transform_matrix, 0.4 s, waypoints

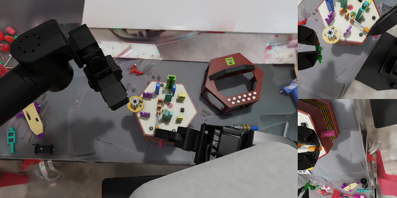R 288 22 150, 29 59 -76, 14 76 64, 11. L 395 141 197, -15 -13 -98, -45 89 -5, 10. Camera 151 56 914, 31 -2 -95, -5 -100 0
right matrix: -0.948 0.136 0.287 0.288 0.286 0.758 0.587 0.022 -0.137 0.638 -0.757 0.150; gripper: 0.011
left matrix: -0.879 -0.453 -0.145 0.395 -0.438 0.890 -0.126 0.141 0.187 -0.048 -0.981 0.197; gripper: 0.010

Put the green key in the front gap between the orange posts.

right matrix: -0.948 0.136 0.288 0.288 0.287 0.757 0.587 0.022 -0.138 0.639 -0.757 0.150; gripper: 0.000
left matrix: -0.966 -0.206 -0.155 0.419 -0.194 0.977 -0.093 0.080 0.170 -0.059 -0.984 0.248; gripper: 0.000
